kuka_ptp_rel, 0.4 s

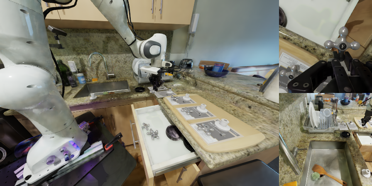R joints -9 12 -6 -121 3 133 -9, 552 -141 263, 0 1 -100, 15 99 1, 15. Camera 41 -440 534, 66 60 -46, 66 -75 -2

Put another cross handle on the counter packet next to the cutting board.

PTP_REL {A1 0.76, A2 9.39, A3 0.37, A4 14.48, A5 1.06, A6 -5.86, A7 4.20}
GRIP(0.0)
